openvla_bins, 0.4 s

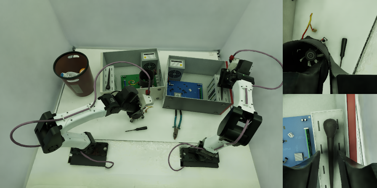R 467 -58 968, 11 -16 98, 98 18 -8, 33. L -13 97 909, 62 20 76, 29 84 -46, 6. Camera 990, 0 -48 -88

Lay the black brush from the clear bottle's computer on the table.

128 130 132 129 128 128 94 128 127 127 128 127 127 74
